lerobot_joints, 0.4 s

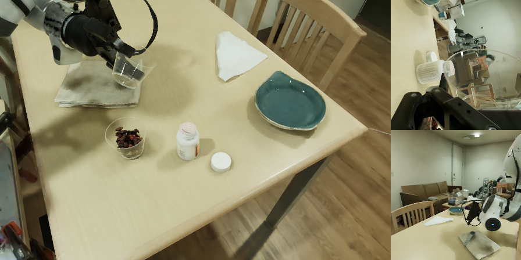R joints 20 19 15 -140 -82 92 -92, 468 22 164, 47 -87 -17, -18 -28 94, 83. Camera 351 -418 506, 32 53 -78, 87 -50 1
{"j1.pos": 20.1, "j2.pos": 18.6, "j3.pos": 15.4, "j4.pos": -140.3, "j5.pos": -82.3, "j6.pos": 92.2, "j7.pos": -92.2, "grip.pos": 95}

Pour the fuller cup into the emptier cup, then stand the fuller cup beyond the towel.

{"j1.pos": 21.2, "j2.pos": 23.2, "j3.pos": 16.1, "j4.pos": -132.4, "j5.pos": -81.5, "j6.pos": 94.7, "j7.pos": -79.3, "grip.pos": 94}
